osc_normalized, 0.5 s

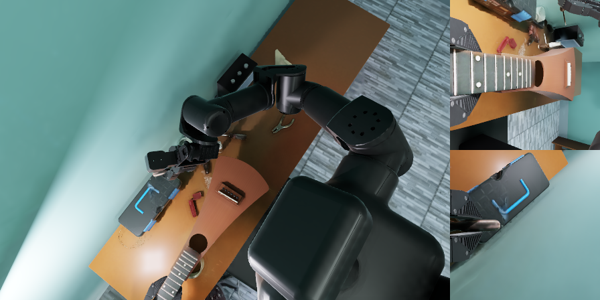R 421 26 189, 37 40 -84, 73 -68 0, 19. L 202 318 158, -2 -87 -50, -100 2 0, 51. Camera 192 13 1041, 11 -18 -98, -85 -53 0

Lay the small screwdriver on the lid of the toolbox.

[0.040, 0.325, -0.171, 0.002, 0.006, 0.145, 1.00, 0.000, 0.000, 0.000, 0.000, 0.000, 0.000, 0.82]
